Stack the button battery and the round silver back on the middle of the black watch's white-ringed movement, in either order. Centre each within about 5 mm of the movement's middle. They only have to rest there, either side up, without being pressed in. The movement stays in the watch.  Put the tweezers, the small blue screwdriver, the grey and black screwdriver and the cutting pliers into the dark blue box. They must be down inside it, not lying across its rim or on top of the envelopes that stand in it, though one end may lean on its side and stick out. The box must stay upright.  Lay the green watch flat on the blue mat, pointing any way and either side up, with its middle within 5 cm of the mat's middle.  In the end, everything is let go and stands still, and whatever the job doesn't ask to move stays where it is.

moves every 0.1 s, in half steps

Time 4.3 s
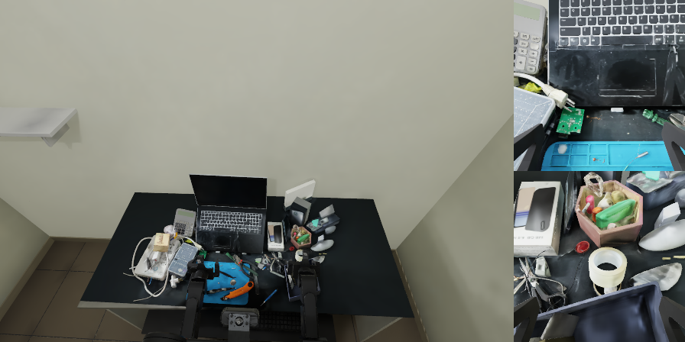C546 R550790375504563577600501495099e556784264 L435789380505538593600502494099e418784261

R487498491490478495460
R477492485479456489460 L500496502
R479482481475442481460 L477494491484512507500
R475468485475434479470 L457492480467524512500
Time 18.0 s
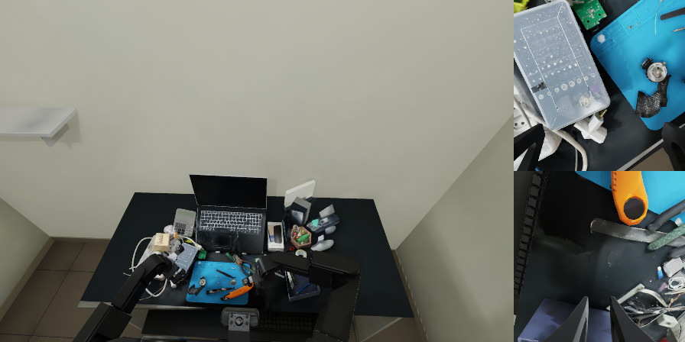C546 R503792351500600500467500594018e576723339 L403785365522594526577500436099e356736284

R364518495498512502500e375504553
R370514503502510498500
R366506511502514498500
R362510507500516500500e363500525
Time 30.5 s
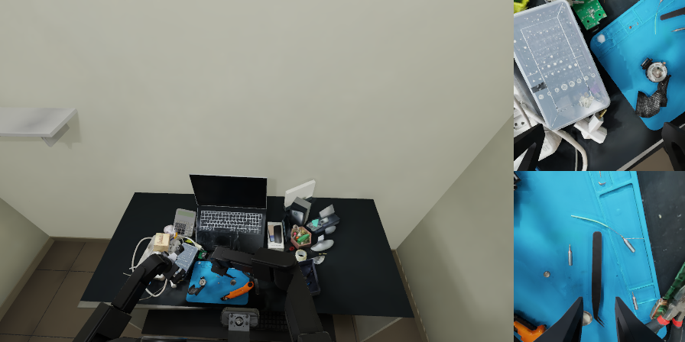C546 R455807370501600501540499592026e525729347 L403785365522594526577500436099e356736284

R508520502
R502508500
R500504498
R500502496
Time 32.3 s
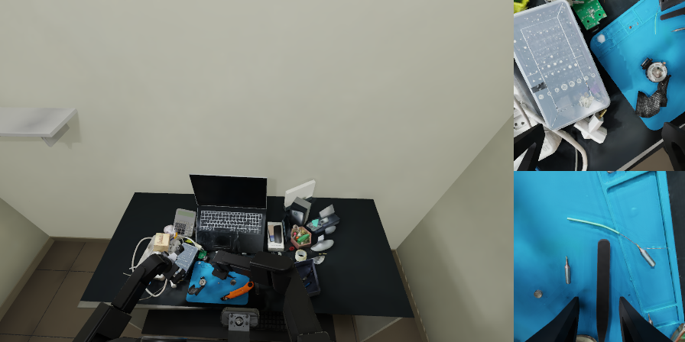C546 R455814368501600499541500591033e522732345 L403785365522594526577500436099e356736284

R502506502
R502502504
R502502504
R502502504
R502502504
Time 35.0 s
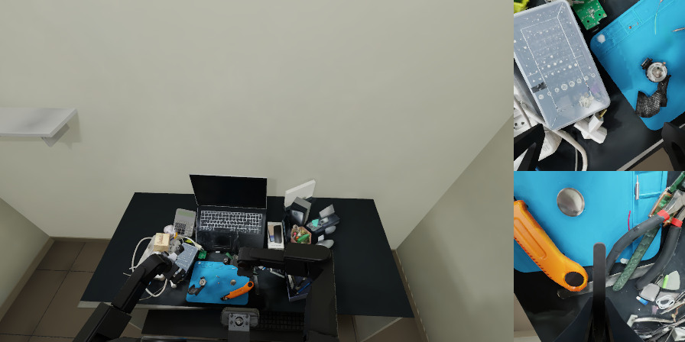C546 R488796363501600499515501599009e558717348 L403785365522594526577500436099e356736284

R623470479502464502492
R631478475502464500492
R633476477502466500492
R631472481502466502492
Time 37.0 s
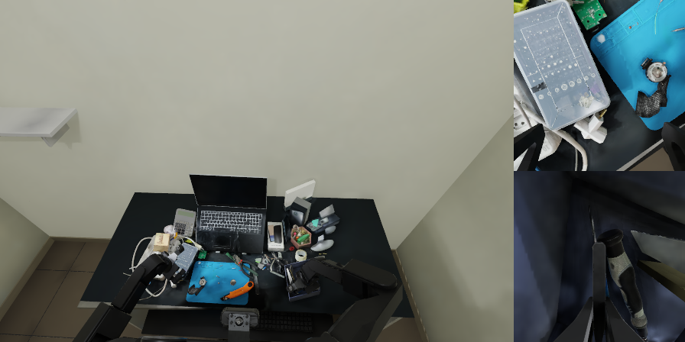C546 R553809350501600498458502591009e602712323 L403785365522594526577500436099e356736284

R491494511
R491494511
R491496511
R490496509
R492496506
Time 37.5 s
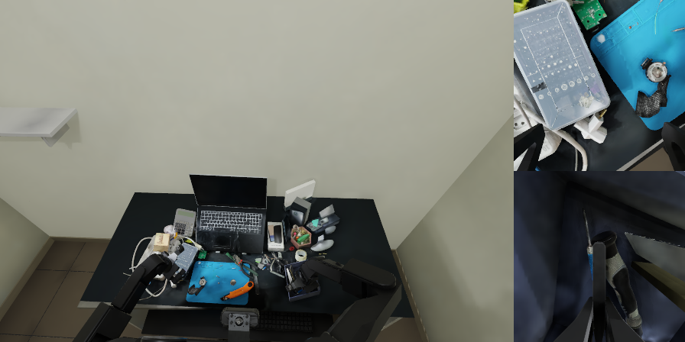C546 R552809351501600499457501590009e602713323 L403785365522594526577500436099e356736284

R496496504
R498498502
hold
R498498502500500500514
R498498502500500500511
R500500500500500500510
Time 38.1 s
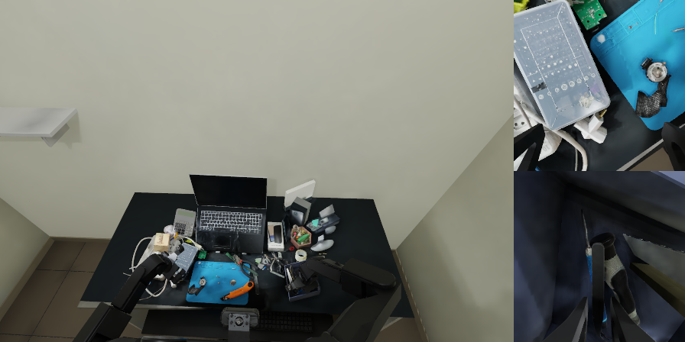C546 R552809351501600499457501590019e602713324 L403785365522594526577500436099e356736284

hold
hold
hold
R502468500
R502436500
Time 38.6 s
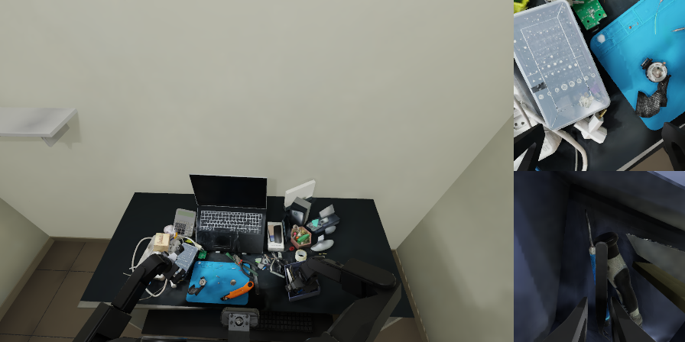C546 R552807351502600498457503590019e602711324 L403785365522594526577500436099e356736284

R481396513504504502500
R469376520504508502500
R424424536504514502500
R389478552504524502500
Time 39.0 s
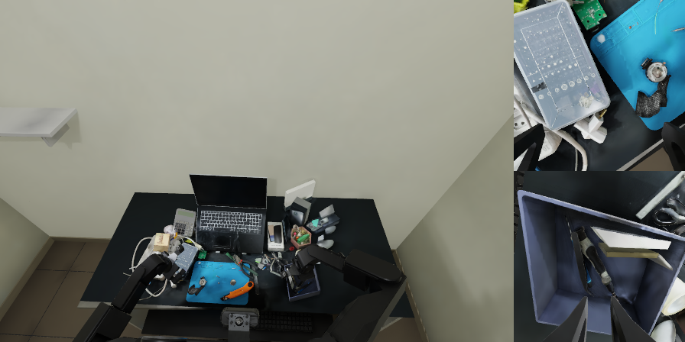C546 R543788358501600501469500595019e600703327 L403785365522594526577500436099e356736284

R362516549498526502500e408546577
R368528547498528500500e403556567
R378532549498532502500
R379526555498532500500
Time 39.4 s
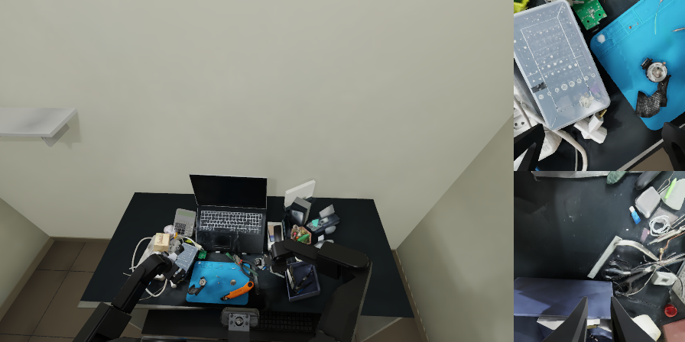C546 R517792368501600501490499599019e581711340 L403785365522594526577500436099e356736284

R373522557498532500500
R375526553498532500500
R381530551498532500500
R383528552498532500500
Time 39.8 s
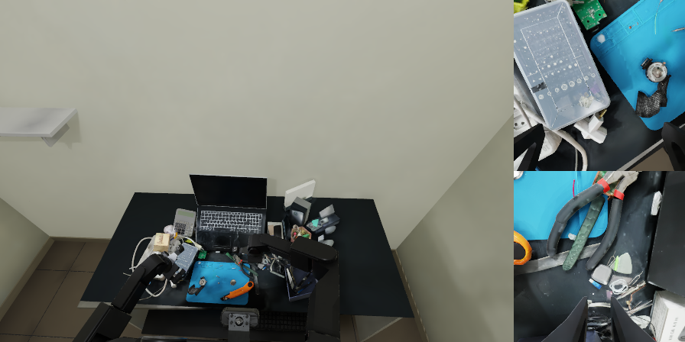C546 R492795380501600501512499599019e558717348 L403785365522594526577500436099e356736284

R414538539496524500500
R443548527498518500500
R485554511498512498500
R508550504498508496500
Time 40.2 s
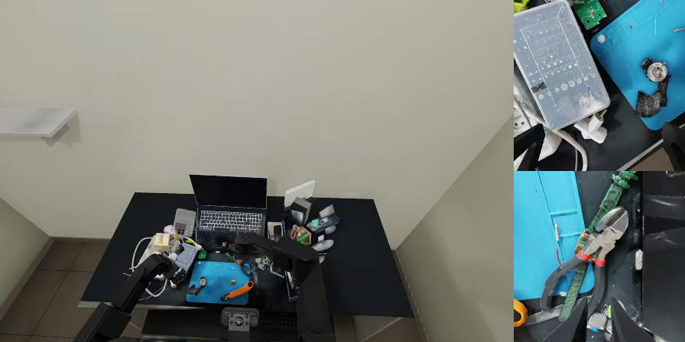C546 R480802385499600501522500598019e543721350 L403785365522594526577500436099e356736284

R512536501
R506528498
R500518492
R501514490
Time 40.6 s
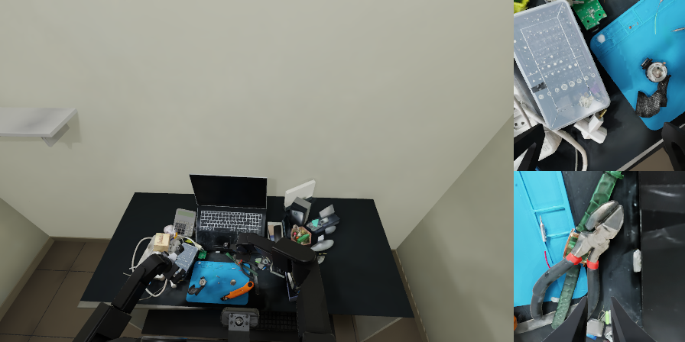C546 R481805386500600501524500597019e542723349 L403785365522594526577500436099e356736284

R504510492
R504510492
R504510492
R502510492
R502508494
R502504496
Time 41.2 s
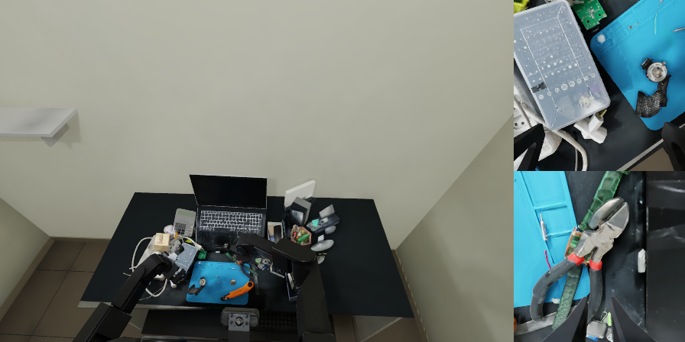C546 R482806385501600500523500597019e542723349 L403785365522594526577500436099e356736284

hold
hold
R500512498500498500513
R500520498500498500513
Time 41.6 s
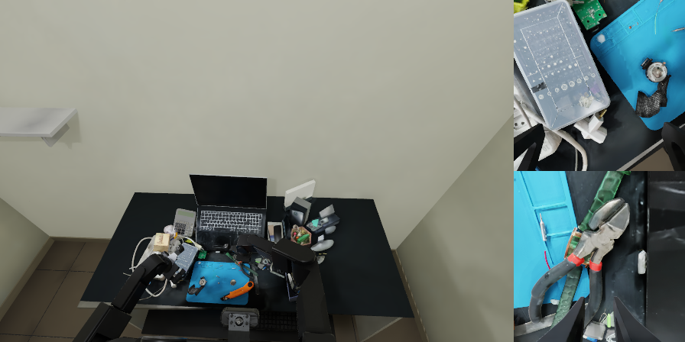C546 R482807385500600501522499598027e542724349 L403785365522594526577500436099e356736284

R500524496498500500508
R500522498
R500516500
R500514500
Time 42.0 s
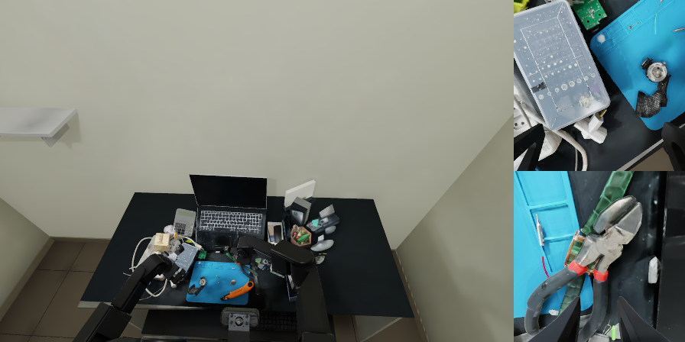C546 R482811384500600500522500598031e541726349 L403785365522594526577500436099e356736284

R500516500
R498514500
R500510500
R500504502
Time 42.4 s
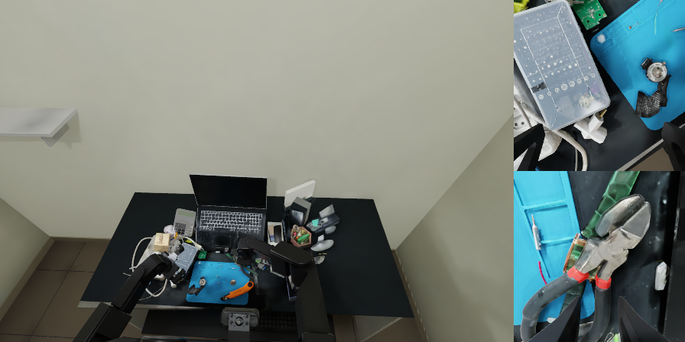C546 R482813383500600500522500598031e540727348 L403785365522594526577500436099e356736284

hold
hold
hold
hold
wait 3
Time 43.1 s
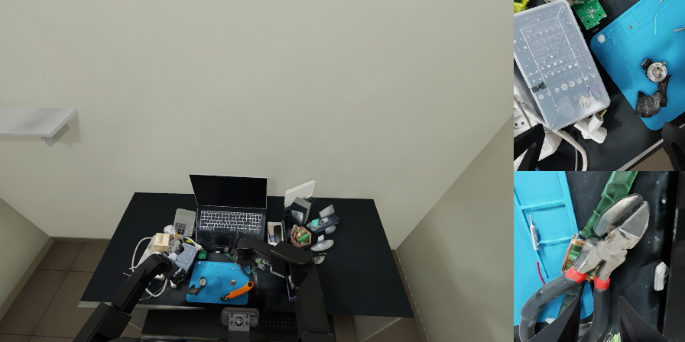C546 R482813384501600500522500598031e540727348 L403785365522594526577500436099e356736284

R498500502500498500470
R498500500500498500470
R502498504500500500483
R504498502500500500488
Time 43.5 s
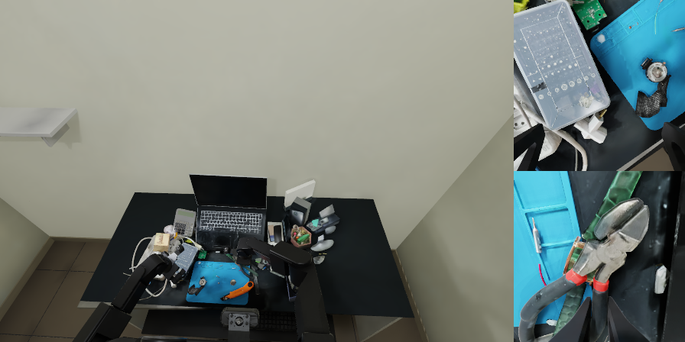C546 R481813383500600500521500598014e540727348 L403785365522594526577500436099e356736284

R502498502500500500488
R502498502500500500488
R502498502
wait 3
R500470492
R499440486
R507398474502502504490
R517364479506506506490
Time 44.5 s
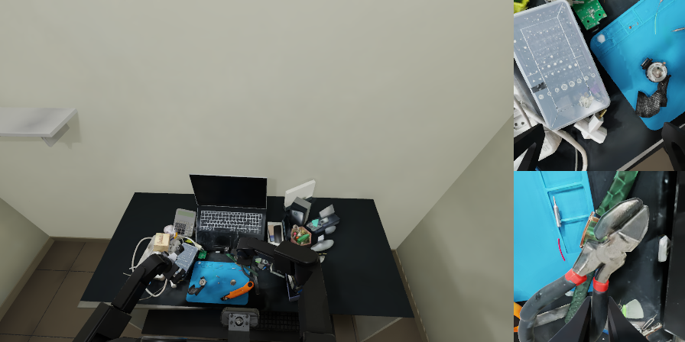C546 R485803380504600499526500597014e548724348 L403785365522594526577500436099e356736284

R559386475515522511490
R595426473523540513490
R628458461523546511490
R628470455519546511490e641494438
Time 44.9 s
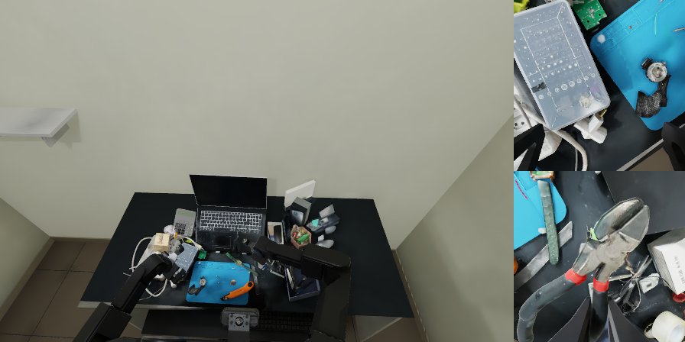C546 R507790378502599514557487582014e575719341 L403785365522594526577500436099e356736284

R614468452519544511490e621490435
R614464458520542507490
R618466462521544509490
R622472461521546509490
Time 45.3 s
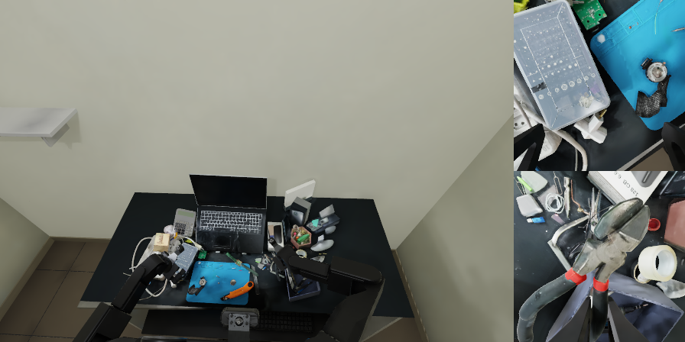C546 R533785373506596528582480554014e596718327 L403785365522594526577500436099e356736284

R622468465523548509490
R620466467523548509490
R607474472521544509490
R595482475518542507490
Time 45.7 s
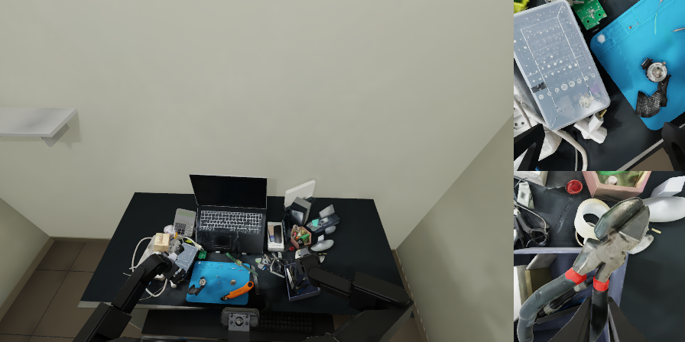C546 R557781368514591538596478518014e610717312 L403785365522594526577500436099e356736284

R553512481510524505490
R521538487504506504490
R503556490
R501562490
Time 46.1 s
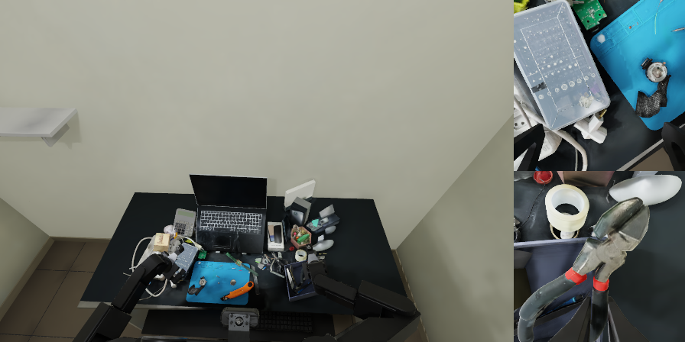C546 R564788365516590542597478511014e612721306 L403785365522594526577500436099e356736284

R493560488498504502490
R485558483498506502490
R485554481494506502490e484548493
R487550483492504504490e486542493
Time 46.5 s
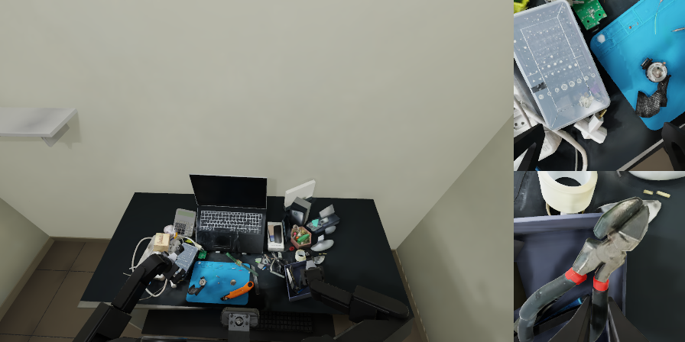C546 R562798362516591539597479508014e610727305 L403785365522594526577500436099e356736284

R492538492486508509490
R496536492476510509490
R494532498476506509490
R494528502478504509490
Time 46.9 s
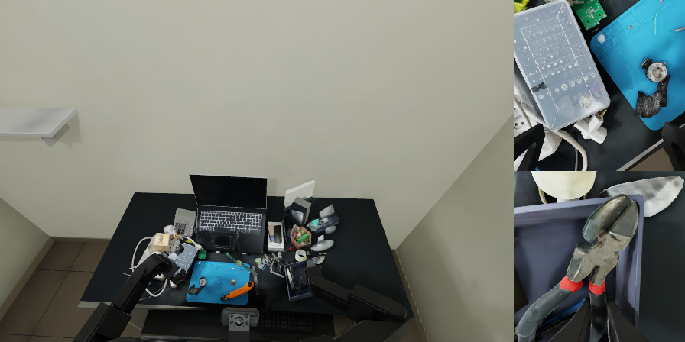C546 R562803361512596526599486506013e609729305 L403785365522594526577500436099e356736284

R492524500482504507490
R490518501488502507490
R490510501494500504490
R492502504
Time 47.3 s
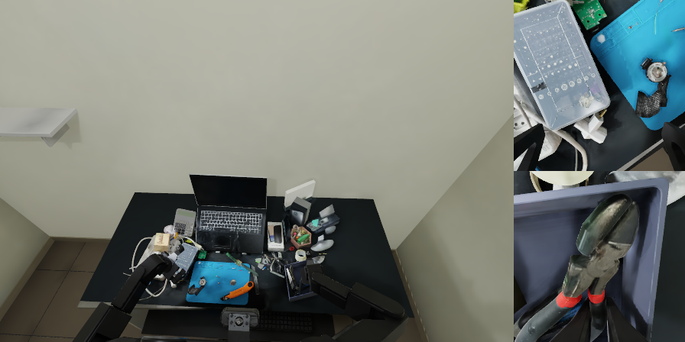C546 R562806360510598519599489506012e608730306 L403785365522594526577500436099e356736284

R492500502
R492500504
R492500504
R494500502
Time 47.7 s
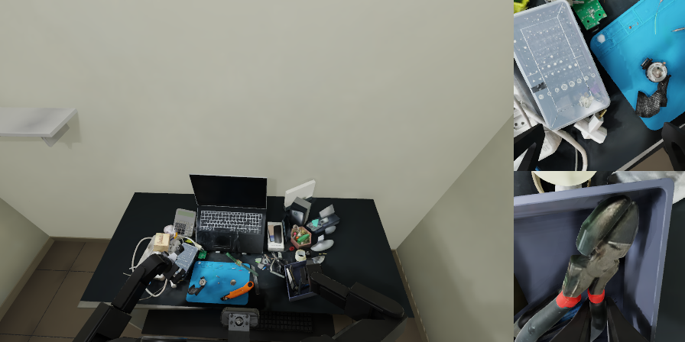C546 R561807360510598518599489506012e608730307 L403785365522594526577500436099e356736284

hold
hold
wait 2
R498500500500500502514 L532506496496506502460
R498498500500500502511 L564512495494512506460
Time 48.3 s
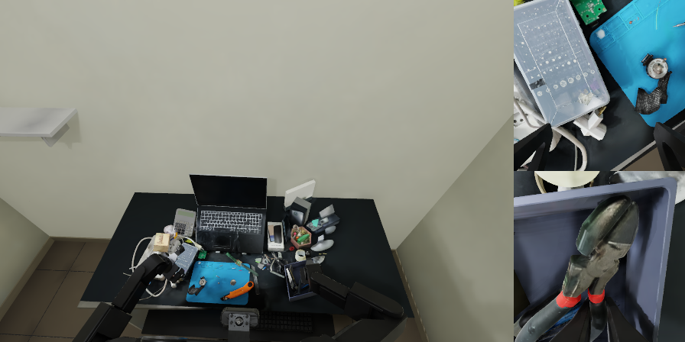C546 R561807361509598519599489506017e608730307 L404786365519595523576501435076e357737286

R500472498500500500510 L616514494492520508460
R500448492 L654520488490526509478e553546583
R488410497 L666518487490528509494e561540597
R486382503 L649514484489530515500
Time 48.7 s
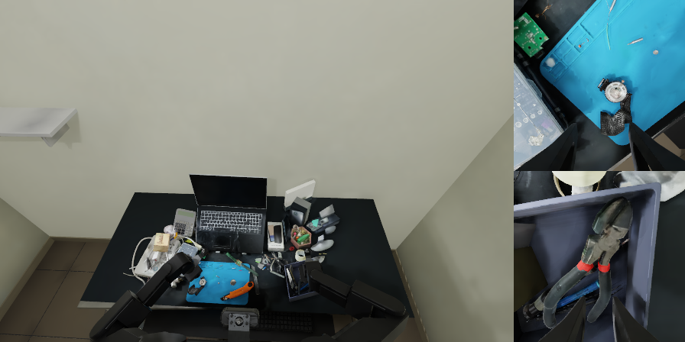C546 R558797359509598516599491505022e609727308 L427790362510599513567503426043e366743300

R464402508504468502500 L654518488489528511500
R442436507500436506500 L659520485488528509500
R432464504496430506500 L638520489489526515500e580458640
R430470508496432506500 L628520491489526515500e593454635
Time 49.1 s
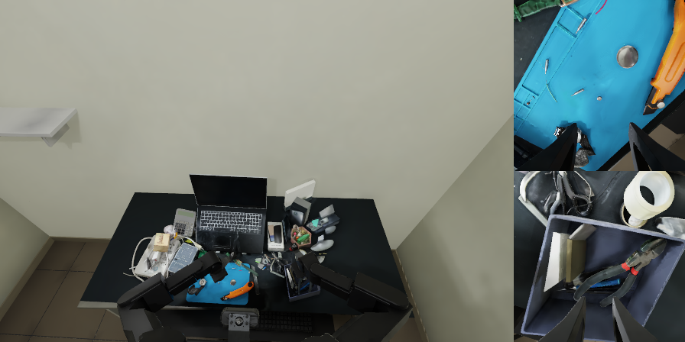C546 R545785361496599517589496546022e609719312 L455794360504600503554501416043e381743322

R437476511498442504500 L590542493491518511500
R443482515498454504500 L554558495494510506500
R462488510498466502500 L516560493496502504500e527498521
R479492511498478500500 L501554490496500504500e513486519
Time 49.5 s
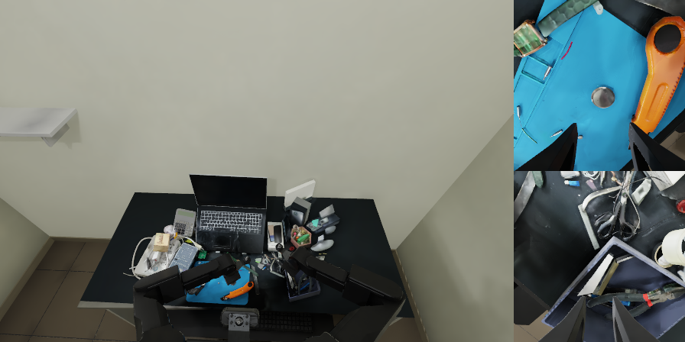C546 R534781362488598513570500572022e606717317 L466803359502600500548500412043e391742332

R490494509498486500500 L496530494496502506500
R492496508500490500500e493476518 L498514508
R500498506e497476512 L502506506
R506496504 L500504502e503484514
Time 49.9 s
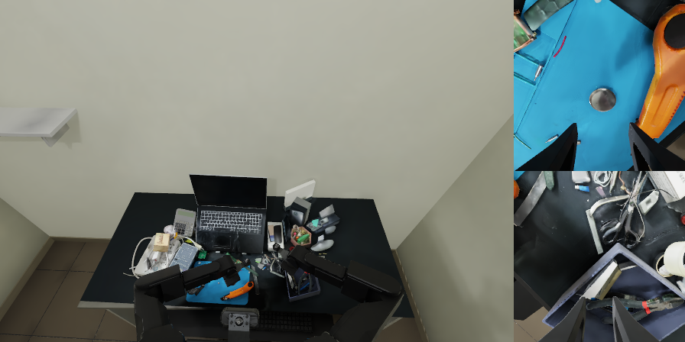C546 R532781363486598511565500576022e605714320 L465805359500600499548499413043e392740334

R506500502 L502502502e503484514
R506500500 L500498504
R506500500 L504498502
R506500500
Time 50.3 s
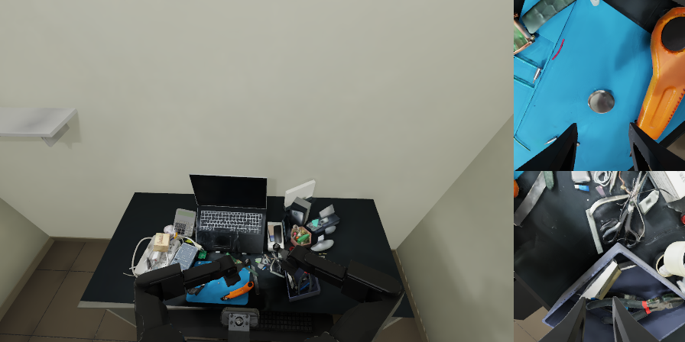C546 R532781363487598511565500576022e605714320 L465805359500600500548500412043e392739335

R504500502
R504498502
R504500502
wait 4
L500512502
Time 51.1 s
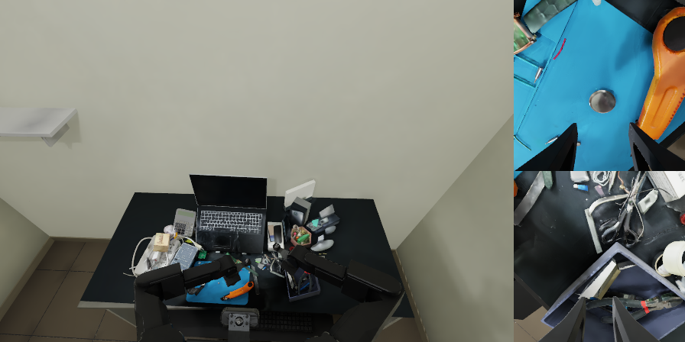C546 R532781363487599511565500576022e605714320 L465805359500600500548500412043e392738335

L502520502
L502524502
L508522498e513488515
L514520493e515484519
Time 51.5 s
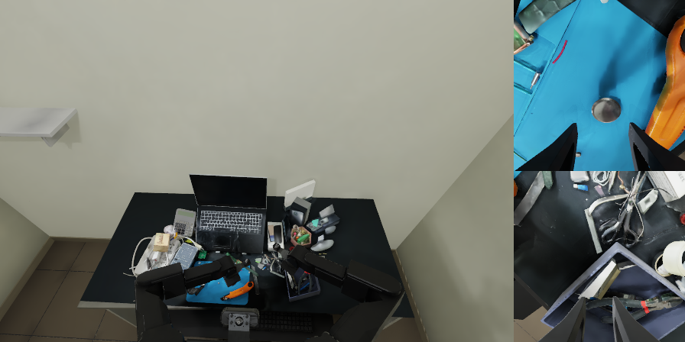C546 R532781363487599511565500576022e605714320 L464810360500600499549500413043e393738336

L508514500
L510512503
L510514497
L510508495e511494509
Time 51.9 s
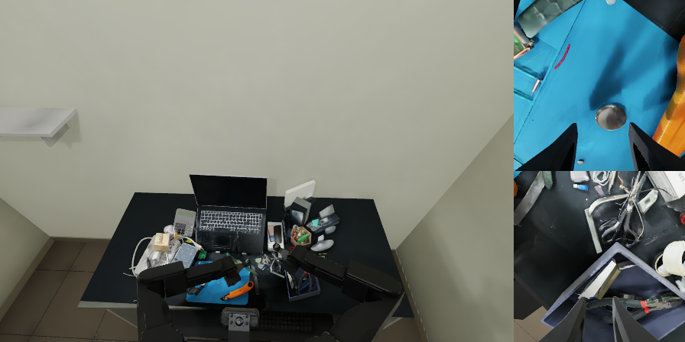C546 R532781363487599511565500576022e605714320 L465812361499600500549500413043e394737338

L510506493e509492510
L508500498
L510498499
L510500497
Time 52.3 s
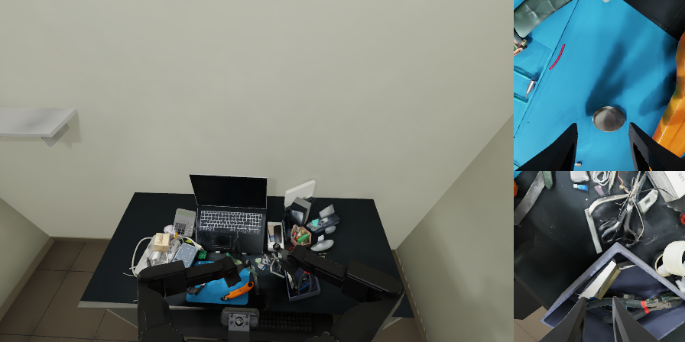C546 R532781363487599511565500576022e605714320 L465812360499600500549500413043e395736339

L510500497
L508500498
L504500498
hold
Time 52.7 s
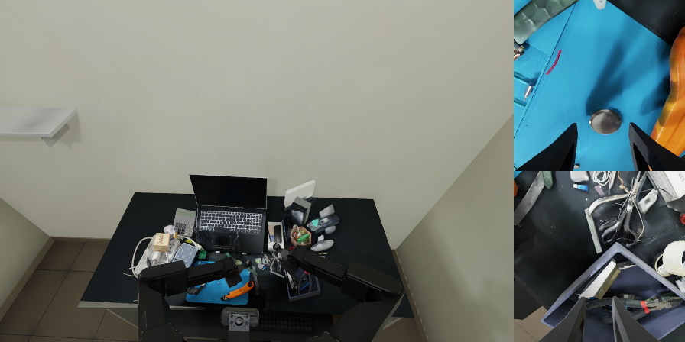C546 R532781363487599511565500576022e605714320 L466812360499600500548500412043e396736339

hold
L502506498
L504512498
L504516498
L502516498
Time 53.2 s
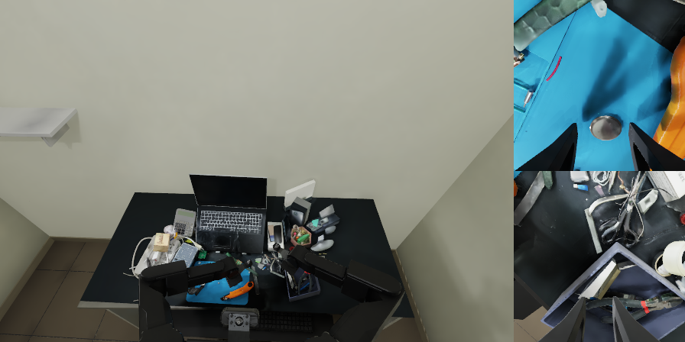C546 R532781363487599511565500576022e605714320 L467813361500600500548500413043e397736339

L498512496
L496508494e500494504
L498508492e500494504
L496504496
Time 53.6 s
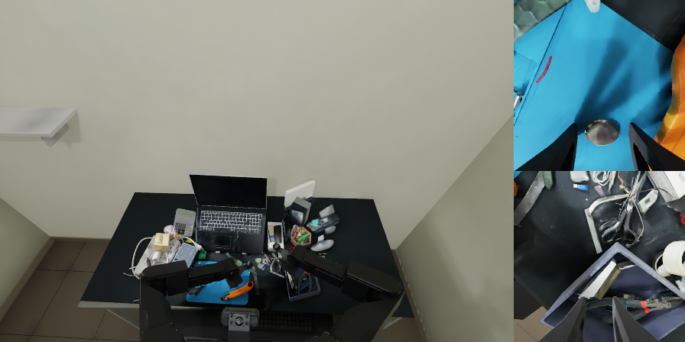C546 R532781363487599511565500576022e605714320 L467814360500600499548499412043e397736340

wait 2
L500502502
L500506504
L498506502
L498506502
L498506502
L498506502
L498506502
L498506502
L498506502
L498506502
L498504502502498500478
L498502502502498500478
